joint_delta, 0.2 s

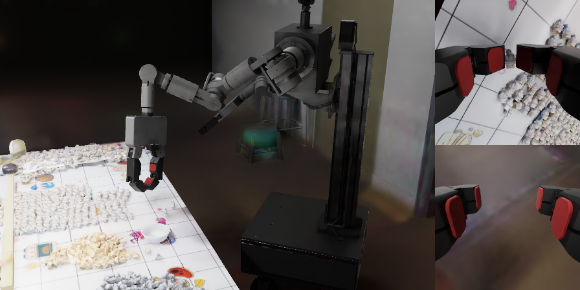R joints 104 -88 70 88 -13 -56 -158, 701 -420 -40, 74 -3 -68, 1 -100 5, 106. L joints -143 -104 64 -69 49 111 -137, 532 614 40, -6 28 -96, 34 91 24, 3. Torso joints 506. Base. Head 52 37. Camera -336 2123 855, 33 -88 -34, -94 -35 0

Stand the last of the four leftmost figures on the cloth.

L596463644437521515575497 B500500500 E499500
